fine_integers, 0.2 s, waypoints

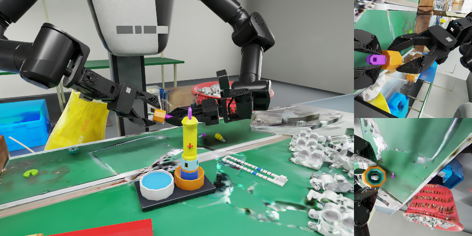R 192 -2 130, -21 81 -55, -37 45 81, 49. L 207 40 115, -46 -87 -17, -88 42 24, 18. Camera 835 -222 366, -85 39 -34, 42 91 -2
19227,-165,12970,6832,-26715,-14856,4867,20661,3954,11533,11014,-14049,6054,1789

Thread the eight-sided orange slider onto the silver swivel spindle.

19309,-1285,13493,6858,-26737,-14856,4878,20689,3943,11634,11129,-13960,6166,160
